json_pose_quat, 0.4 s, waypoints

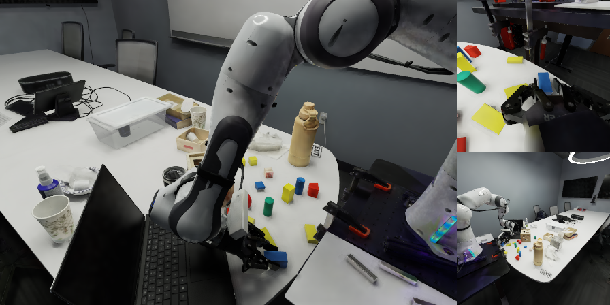R 283 205 26, -69 -52 -51, -60 80 0, 47. Camera 120 598 609, 54 -65 -54, -76 -65 2
{"arm": {"position": [0.283, 0.205, 0.026], "rotation": [0.472, 0.275, -0.823, 0.156], "gripper": 0.047}}

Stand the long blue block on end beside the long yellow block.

{"arm": {"position": [0.283, 0.202, 0.025], "rotation": [0.473, 0.279, -0.821, 0.159]}}
